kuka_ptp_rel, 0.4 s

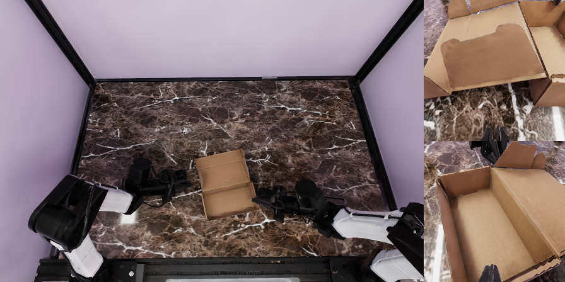R joints 48 97 24 41 -28 -17, 212 -83 62, 22 86 -46, 97 -24 1, 2. L joints -23 111 30 38 47 33, 279 148 24, 18 -87 -45, -98 -21 2, 3. Camera 40 58 908, 42 0 -91, -1 -100 -1

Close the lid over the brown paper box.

R: PTP_REL {A1 0.09, A2 0.08, A3 0.08, A4 0.02, A5 0.08, A6 0.06}
R: GRIP(1.2)
L: PTP_REL {A1 -0.78, A2 2.25, A3 -0.22, A4 4.95, A5 0.07, A6 -2.41}
